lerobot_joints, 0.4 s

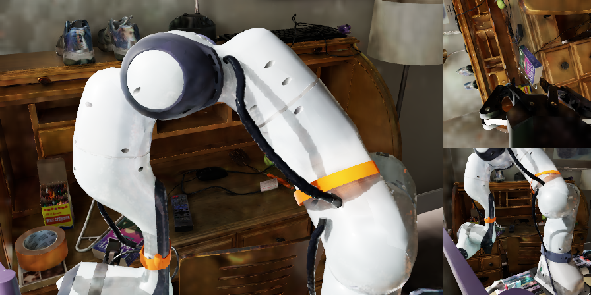R joints 33 43 14 -129 -105 92 92, 502 196 72, 84 -52 -16, -1 28 -96, 66. Camera -272 450 715, 73 -53 -43, -58 -81 0
{"j1.pos": 33.1, "j2.pos": 42.7, "j3.pos": 14.0, "j4.pos": -128.9, "j5.pos": -104.9, "j6.pos": 92.4, "j7.pos": 92.5, "grip.pos": 78}

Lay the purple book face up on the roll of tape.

{"j1.pos": 36.1, "j2.pos": 49.2, "j3.pos": 11.6, "j4.pos": -127.9, "j5.pos": -108.0, "j6.pos": 88.3, "j7.pos": 88.5, "grip.pos": 78}
